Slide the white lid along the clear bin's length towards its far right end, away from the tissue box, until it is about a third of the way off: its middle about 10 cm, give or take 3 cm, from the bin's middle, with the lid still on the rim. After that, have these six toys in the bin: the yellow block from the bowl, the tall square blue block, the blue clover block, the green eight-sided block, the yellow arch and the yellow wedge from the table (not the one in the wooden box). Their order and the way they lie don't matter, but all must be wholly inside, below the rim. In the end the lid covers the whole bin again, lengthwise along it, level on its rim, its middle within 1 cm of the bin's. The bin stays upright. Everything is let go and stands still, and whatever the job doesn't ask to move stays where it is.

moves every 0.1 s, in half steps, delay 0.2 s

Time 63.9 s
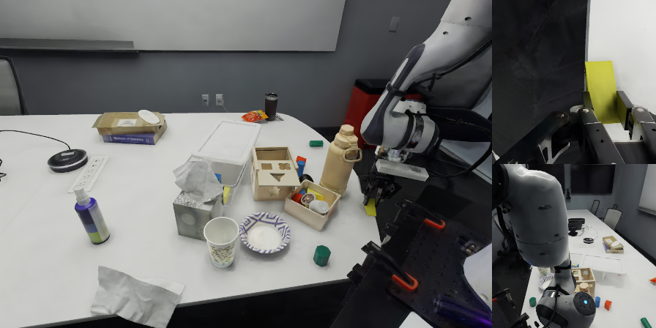C535 R608652411487597480402491519029e622483382

R479418432520476524490
R469418419524472524490
R455416425524478520490
R443416433524482516490
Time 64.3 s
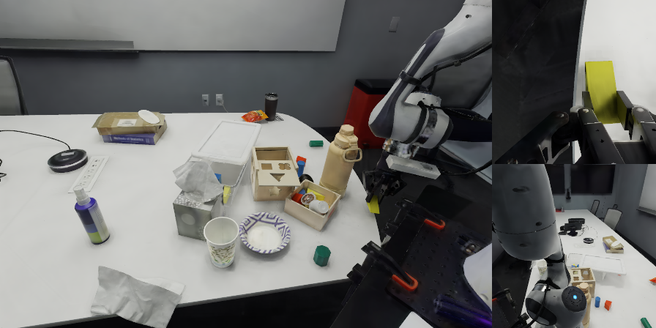C535 R604642401478596485403479507029e629475375

R419408447522494510490
R403400456520504506490
R382394480518512500490
R370390500514520494490
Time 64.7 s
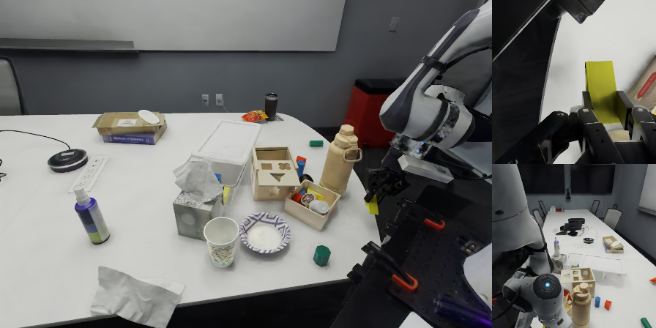C535 R590630392471595492404471502029e632467367

R355402532508524492490
R345416555502524490490
R329434563498520490490
R315444571498516490490
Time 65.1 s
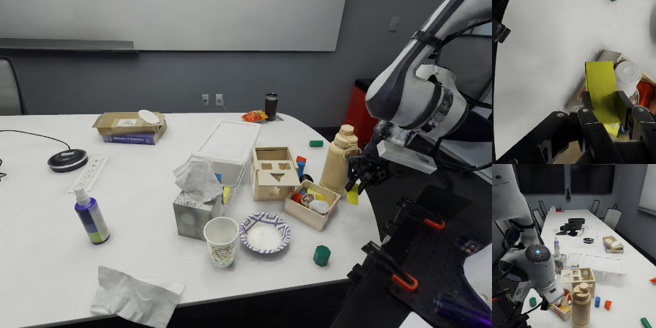C535 R572620392473596495404473510029e622460359

R305464575498512488490
R305482573496510486490
R311494573496508482490
R319502575498506480490
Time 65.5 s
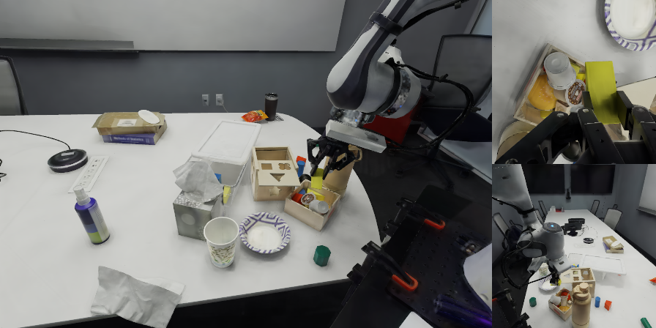C535 R541611400480598495403481517029e600458353

R321512577498506478490
R323518579498504478490
R323526581500504476490
R323530585500504476490
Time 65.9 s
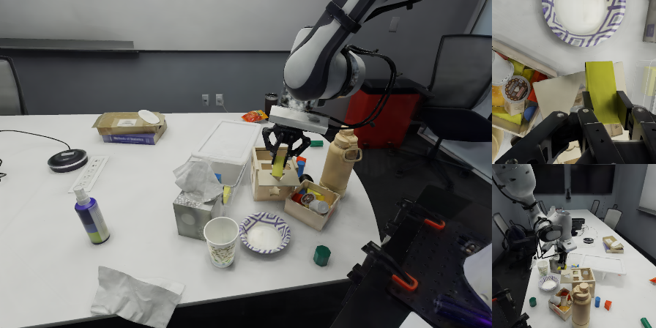C535 R514608406489599494402490518029e585465353

R331538583502502476490
R339544581502502476490
R363556576504502478490
R381564572504502482490
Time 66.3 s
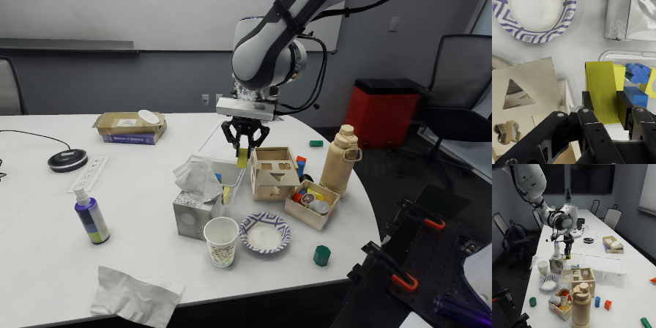C535 R493607412498600493402499518029e573475356

R415582563506502486490
R439592555506502488490
R475616550504502494490
R501632546500500498490
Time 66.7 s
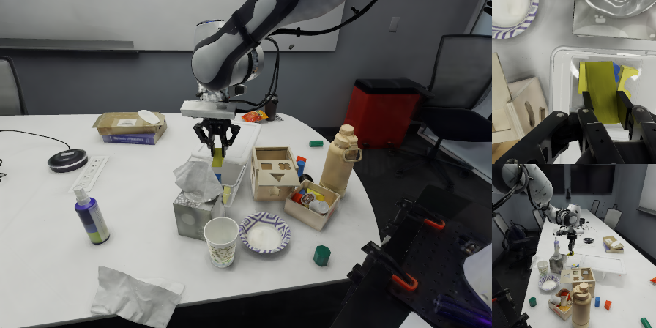C535 R477614416504600492402506518029e562491360

R525640542494500498490
R537640539488498500490
R531626535486500502490
R522610524486502504490
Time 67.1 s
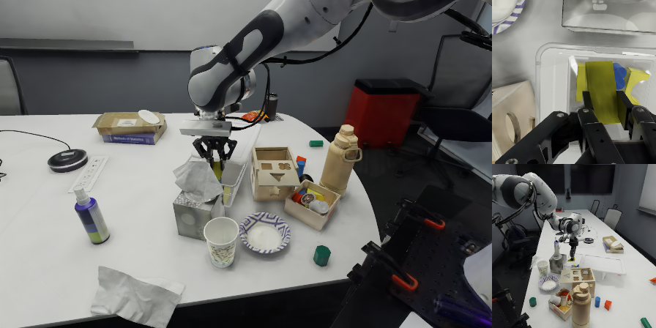C535 R481628418508599490402509517029e559502363

R506586516490504504490
R498566512492504504490
R494546510494502504490
R494532510496502504490
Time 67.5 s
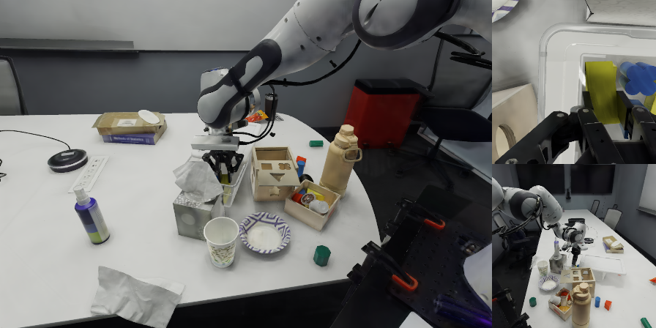C535 R484640420508599485402511518029e559510367

R498526510
R500522510
R502524508
R502524508
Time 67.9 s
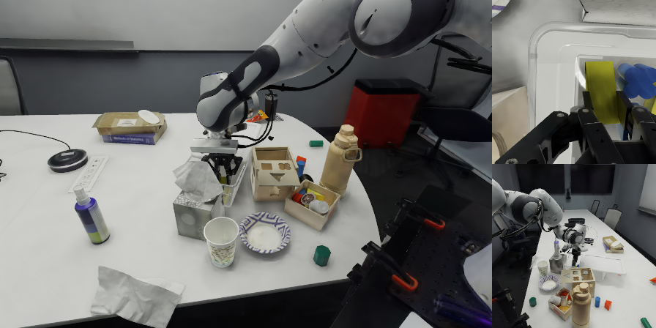C535 R483641420507599485402510518029e558513368

R504524508
R502518508
R500510506
hold
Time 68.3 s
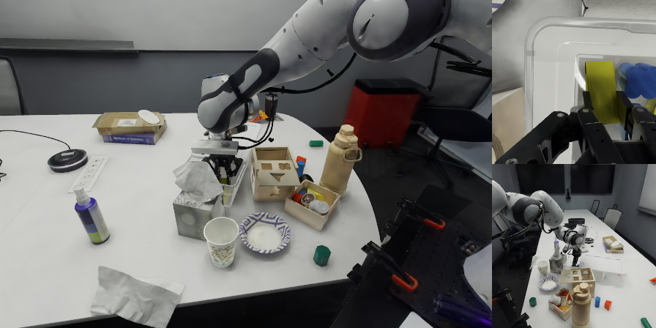C535 R484644421506598483402510519029e559515368

R496496498
R498494496
R502496498
R504496498
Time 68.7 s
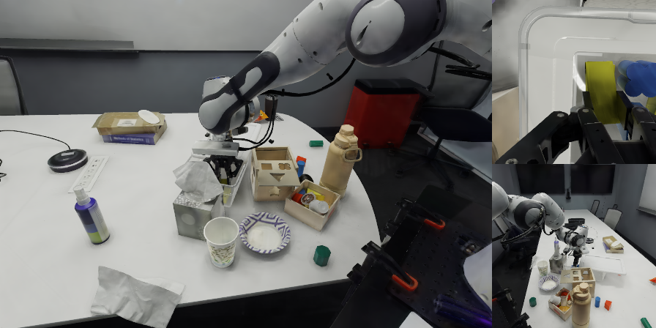C535 R483644421505598483402509519029e559516369

R506498498
R504498500
R504498500
R504498500
R504498500
R504498500
R504498500
R504498500
R504498500
R504496500
R504496500
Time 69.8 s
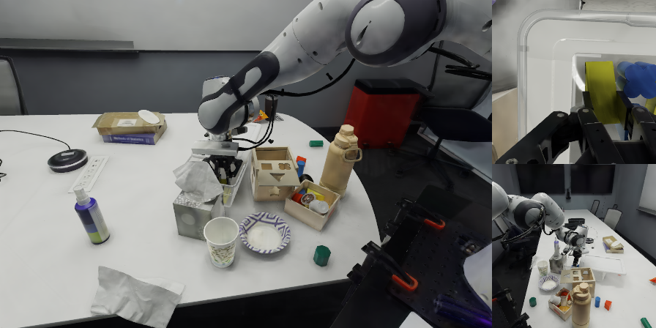C535 R483644421506598483402509518029e559516369

R504498498
R504498498
R504500498
hold
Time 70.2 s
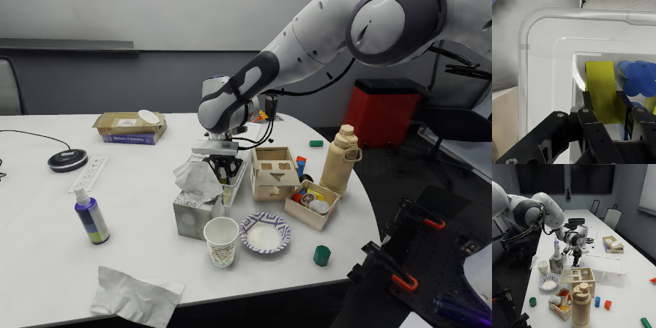C535 R483644421506598483402509518029e559516369

hold
hold
hold
hold
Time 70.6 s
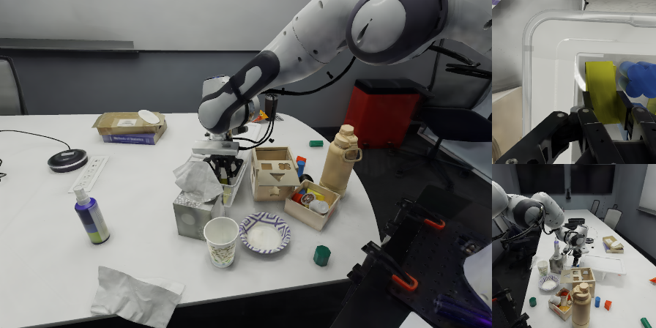C535 R484644421506598483402510518029e559515369

R498500500500500500514
R498500500500500500509
R496478496506500500509
R492456492510500500500
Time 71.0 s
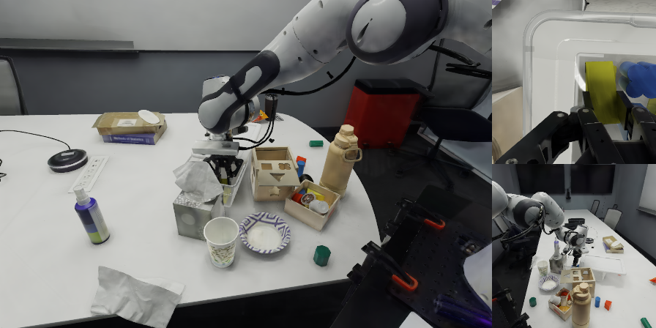C535 R484644421506598483402510518036e559514369

R482422488516500502500
R476398486520500502500
R478396486518500502522
R482406488516502502522
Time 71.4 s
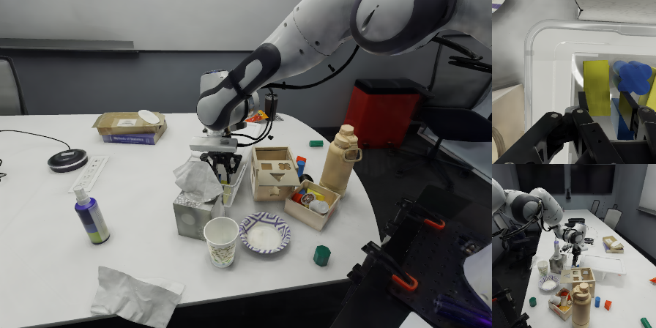C535 R481636420505599488402508518038e559508366

R500420488510504500519
R512430490506506500509
R540442473504516500500
R565450453504524500500
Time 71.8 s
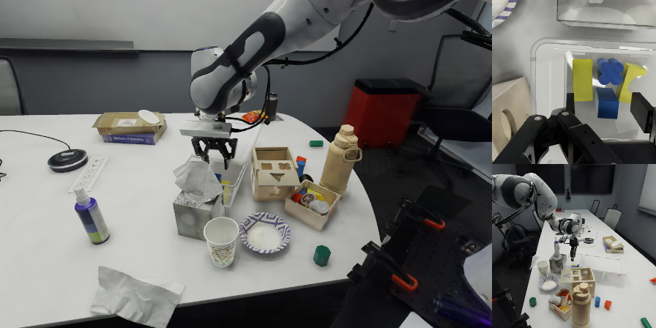C535 R478622418505600494402506520060e560496362

R597462422504536500500
R622470396506544500500
R640482376506552500500
R648486366506554502500
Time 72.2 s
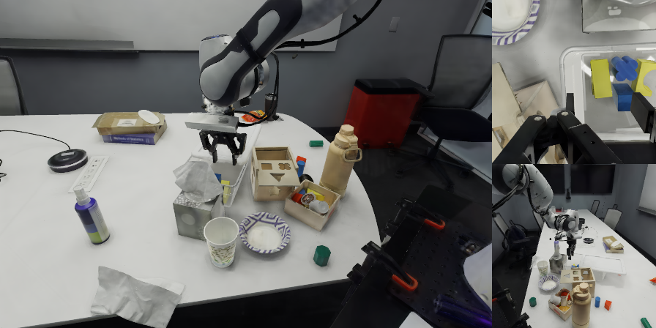C535 R489617412506600496406507534060e565484357

R648494364506556502500
R646498366506556504500
R642506370506556504500
R636512376506556504500
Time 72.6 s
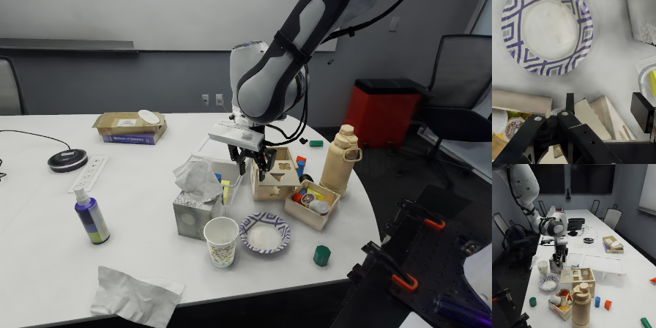C535 R514618391507600497421507561060e573468346

R630522380506556504500
R624528386508556504500
R614546396508552504500
R604562404508548502500
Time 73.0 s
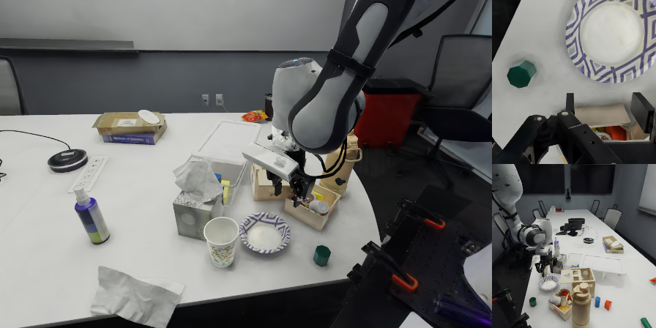C535 R534623374508600498438506578060e577462340

R581566425506538504500
R563568447506530504500
R530564474504518504500
R506560492504512502500
